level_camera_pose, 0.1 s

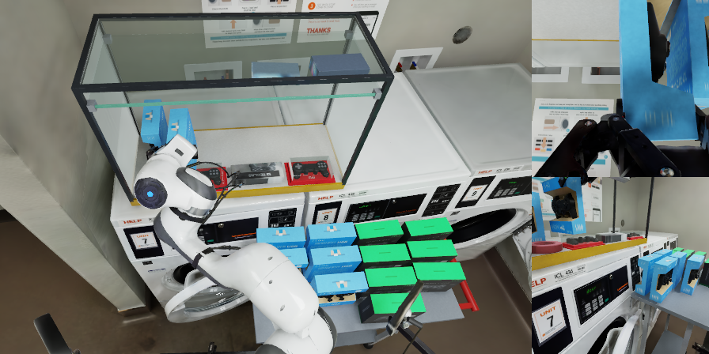R -214 774 657, -5 54 84, -100 4 -8, 56. Camera 1028, 5 81 58, 100 -7 0
R446694414495554584400504492056

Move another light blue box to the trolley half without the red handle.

R447688403498553585400499497016
